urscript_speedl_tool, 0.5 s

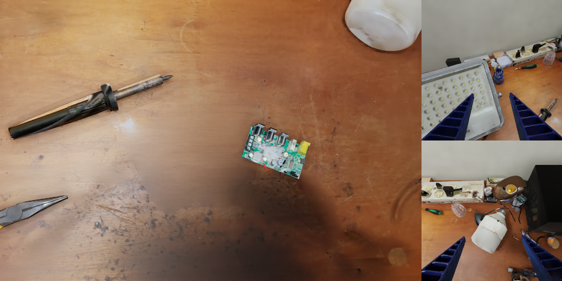R 407 493 282, -9 68 72, 99 2 11, 90. L -123 498 181, 22 33 92, 97 5 -25, 59. Camera 709, 23 95 19, 97 -23 0

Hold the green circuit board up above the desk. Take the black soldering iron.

speedl(in_tool([-0.108, -0.152, -0.044, -0.15, -0.72, 0.35]), a=5) # right
rq_move(33) # right
speedl(in_tool([-0.097, 0.146, 0.060, -0.58, -0.68, 0.52]), a=5) # left
rq_move(136) # left
